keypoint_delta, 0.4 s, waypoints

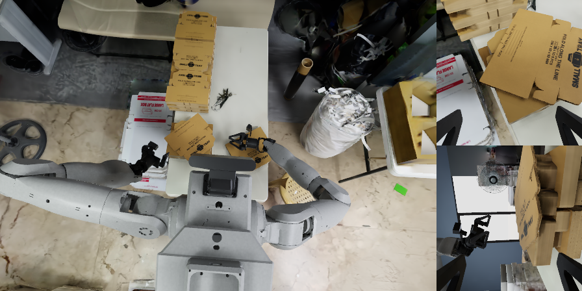R 90 1315 443, -98 9 18, 9 100 -1, 88. L -290 1258 366, 39 60 70, 88 -1 -48, 90. Camera 1470, 1 95 30, 100 -1 0

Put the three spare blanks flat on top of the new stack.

done
